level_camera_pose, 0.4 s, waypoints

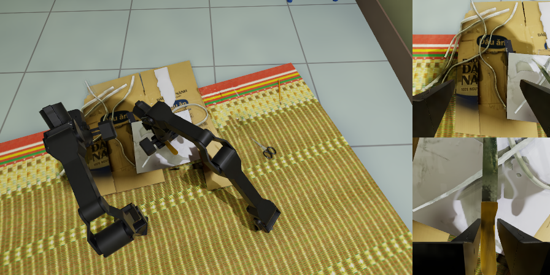R -163 856 427, -4 99 10, 78 -3 63, 18. L -393 703 378, -19 81 55, 94 0 33, 86. Camera 928, 0 89 46, 100 0 0
R459714357496599510578497563018 L402676345481581555594500533086

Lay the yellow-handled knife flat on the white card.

R457717356498599517599499516012 L402676344481581555594500533086
